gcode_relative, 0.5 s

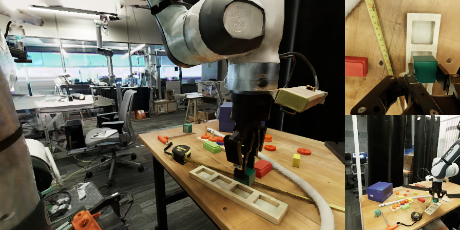R 388 -157 64, -2 -1 -100, -100 -1 2, 32. Camera 61 -307 261, 64 74 -21, 75 -66 -3

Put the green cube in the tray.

G91 G1 X0.2 Y0.2 Z-10.5 A-0.1 B-0.2 C0.1 S0.0
